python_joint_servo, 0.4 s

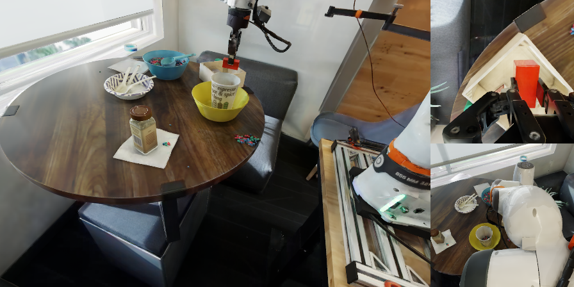R joints -11 16 -15 -111 6 127 -37, 550 -264 98, 0 0 -100, -13 99 0, 28. Camera 365 513 371, 19 -73 -66, -93 -34 11
arm.servo_j([-0.197, 0.274, -0.268, -1.937, 0.100, 2.217, -0.651])
arm.gripper.move(0.028)

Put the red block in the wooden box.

arm.servo_j([-0.202, 0.338, -0.261, -1.974, 0.128, 2.310, -0.666])
arm.gripper.move(0.000)
